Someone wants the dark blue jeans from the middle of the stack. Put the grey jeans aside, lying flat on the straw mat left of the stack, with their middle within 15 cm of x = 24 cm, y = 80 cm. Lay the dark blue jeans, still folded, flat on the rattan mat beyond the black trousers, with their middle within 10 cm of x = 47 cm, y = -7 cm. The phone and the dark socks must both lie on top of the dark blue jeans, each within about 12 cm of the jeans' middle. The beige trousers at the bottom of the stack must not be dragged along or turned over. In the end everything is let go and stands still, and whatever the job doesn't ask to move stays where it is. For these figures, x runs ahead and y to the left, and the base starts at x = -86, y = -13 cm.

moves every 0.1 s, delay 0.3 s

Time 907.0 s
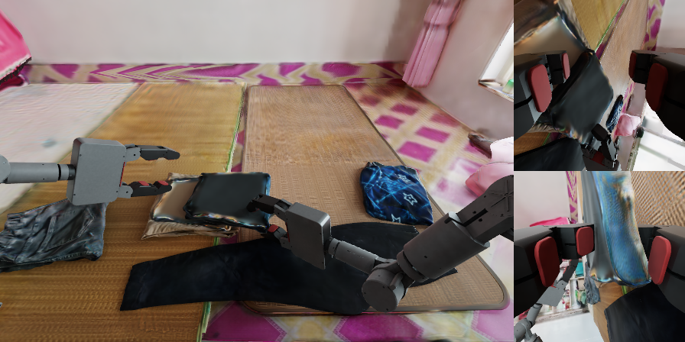C539 R496659391428525565518597483005e601568313 L423636416558550564534413536106e358607281 E500539

hold
R501493500 L494497498
R503486500 L489495496
R506472501 L477490492
R508462501 L469485489
R511460504 L465483488
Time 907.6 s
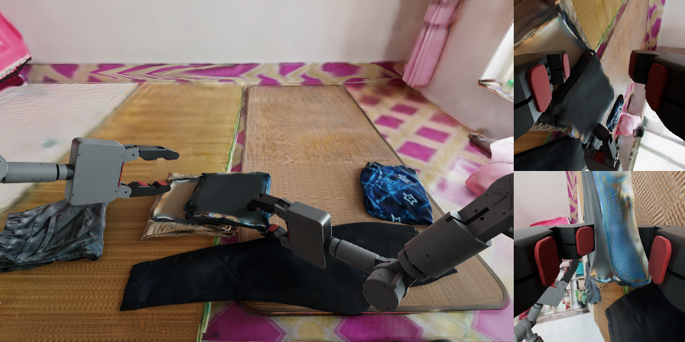C539 R496657391428525565518597483004e602566313 L422636415558550564534413537106e357607281 E500539

R513463505 L465483487
R521470510500501499497 L464482487
R527475515 L465482487
R538486523499501498498 L465482487
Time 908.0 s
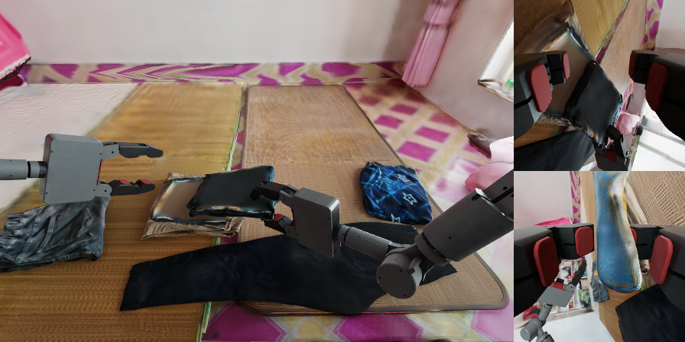C539 R500643391428525565518597483003e607554313 L409630411558550564534413537106e350603278 E500539

R546494528498501497498 L465482487
R551498532498502497498 L465482487
R551499532498501497498 L465483488
R551501531497501497498 L475487491
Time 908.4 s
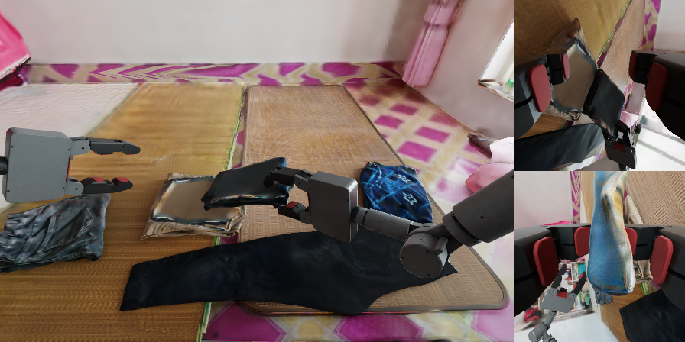C539 R513636398429528565520596481003e615544310 L394623405558550564534413537106e344597275 E500539

R551501531498502496498 L484491494
R551500531498501496498 L492496497
R551500532498501497498 L498498499
R543508527498501498498
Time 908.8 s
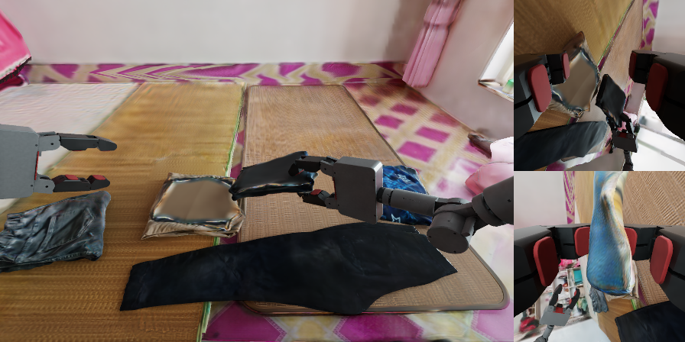C539 R534636411432533565523594477003e626541307 L381617401558550564534413537106e339591273 E500539

R534516520498501498498
R519528511
R508538505
R502539500
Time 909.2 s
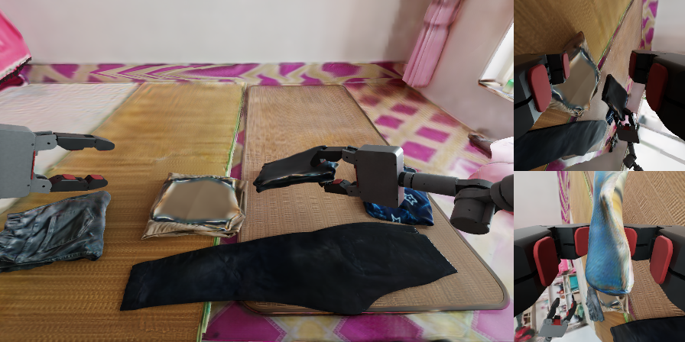C539 R554638423435537566526593473003e630545306 L380617401558550564534413537106e339591273 E500539

R501536499
R499527500
R499522500
R500517499
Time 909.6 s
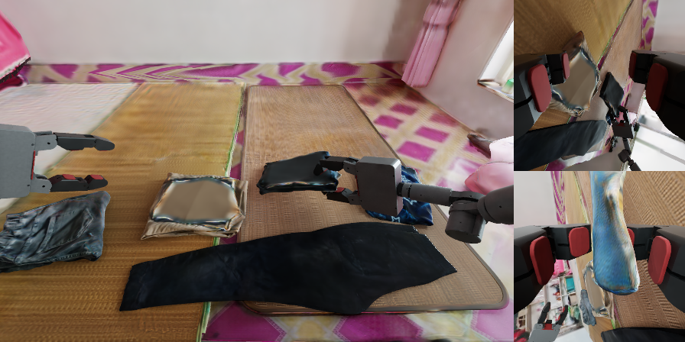C539 R557651425435538565527592473002e628556308 L380617401558550564534413537106e339591273 E500539

R500514499
R500508500
R500503500
hold
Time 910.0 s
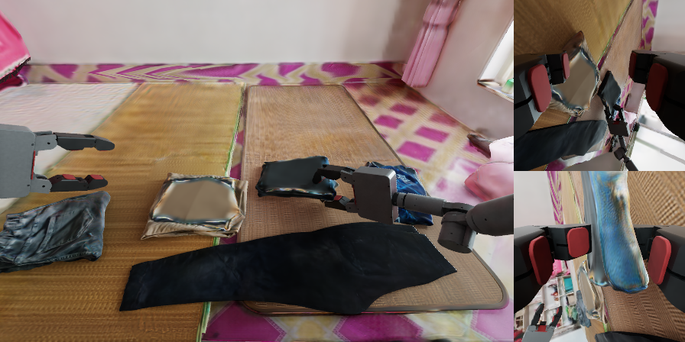C539 R557660425435538565527592473002e626565309 L380617401558550564534413537106e339591273 E500539

hold
hold
R500500500500500500540
R500500500500500500540
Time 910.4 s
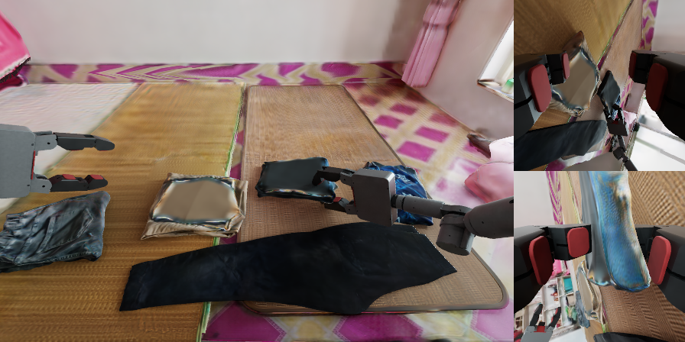C539 R557662425435538565527592473002e626566309 L380617401558550564534413537106e339591273 E500539

R500499500500500500540
R500498500500500500540
R501500499498500497540
R503501498496500495524
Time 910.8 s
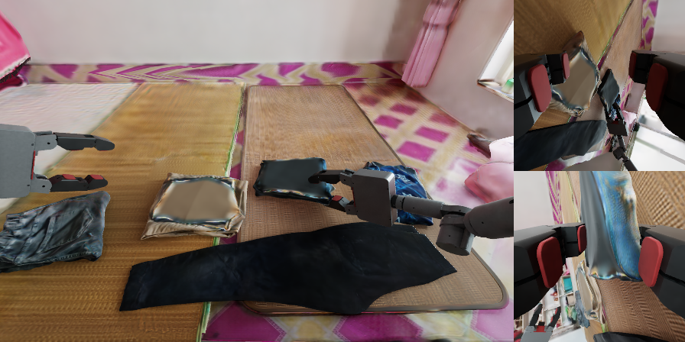C539 R557662425435538565527592473055e626566309 L380617401558550564534413537106e339591273 E500539

R505500496493500492510
R507502494490500490500
R512502490490500489500
R515502487491500490500
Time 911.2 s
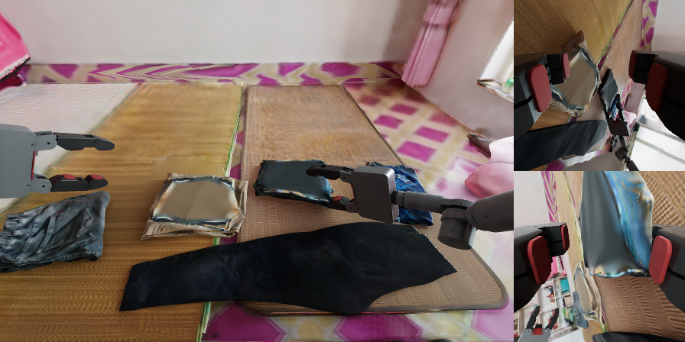C539 R558661425437544564531590469105e625560309 L380617401558550564534413537106e339591273 E500539

R519502482492500492500
R522501478493500493500
R522496479495500494500
R522491482496500495500
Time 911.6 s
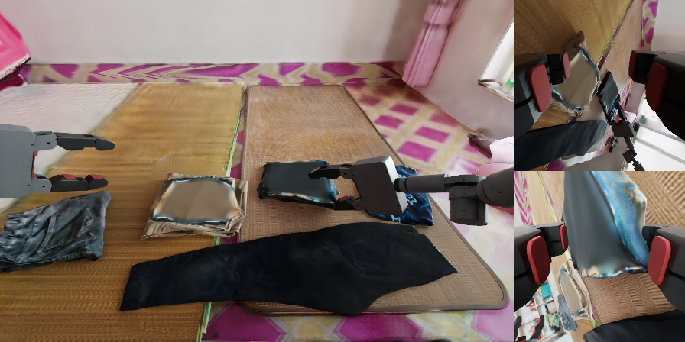C539 R563663420444561556543579457106e623546308 L380617401558550564534413537106e339591273 E500539

R517474486497500497500
R512459489
R508453492
R507452494
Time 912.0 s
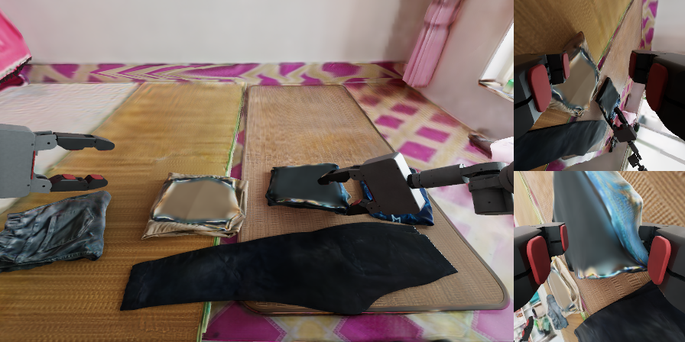C539 R571661411449569551549572451106e624535305 L380617401558550564534413537106e339591273 E500539

R505465495
R504477498
R502490499
R501497499
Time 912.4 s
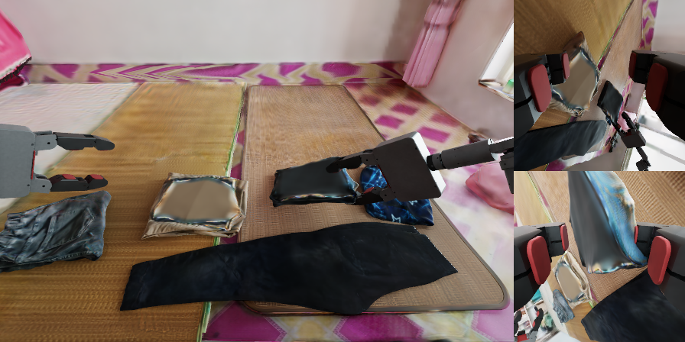C539 R575642408449570551549572451106e625522299 L380616401558550564534413537106e339591273 E500539

hold
hold
hold
hold
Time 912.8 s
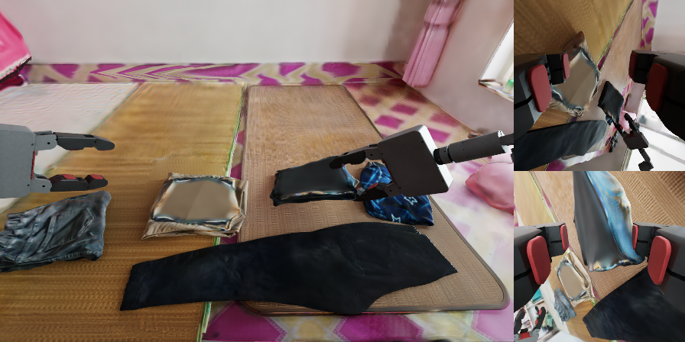C539 R576639407450570551550571451106e625519297 L380616401558550564534413537106e339591273 E499539

E300504
E300504
E342502
E413501
E476501
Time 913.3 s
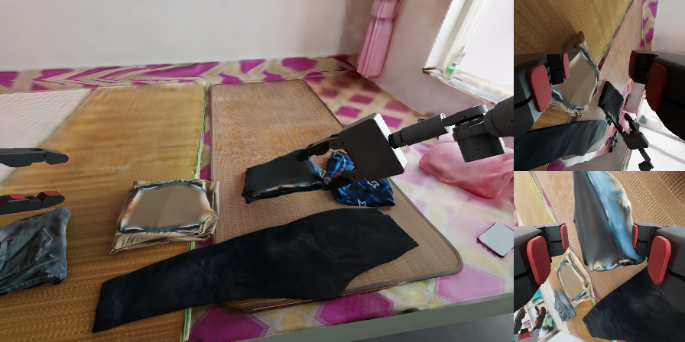C539 R547639421443570543556571458106e610519318 L354617387549550572529413541106e330591255 E487540

hold
hold
B501496500
B502492500
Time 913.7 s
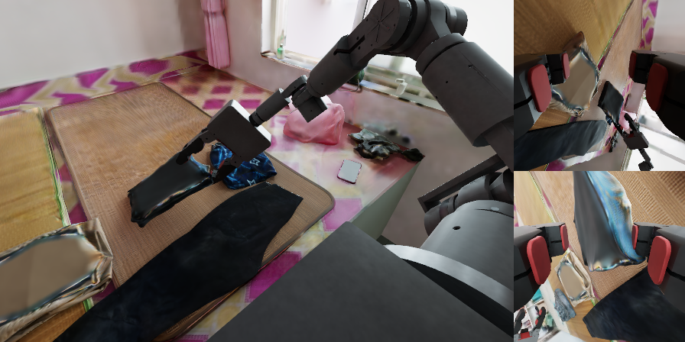C540 R445643413429570507570571494106e553523359 L298620282504550587503413550106e348595158 E460540

B503487500
B504483500
B505481500
B505481500
B505481500
B505481501
B505481501
